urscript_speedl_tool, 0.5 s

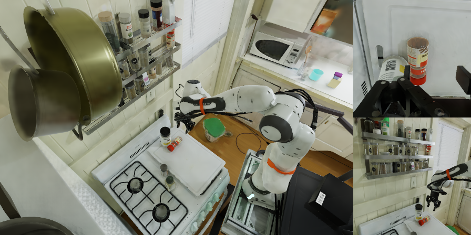R 37 969 695, -15 96 -22, 77 -2 -64, 65. Camera 1165, 0 77 63, 100 0 0

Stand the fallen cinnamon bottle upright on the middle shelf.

speedl(in_tool([0.001, 0.001, 0.042, -0.01, 0.01, -0.01]), a=5)
rq_move(64)
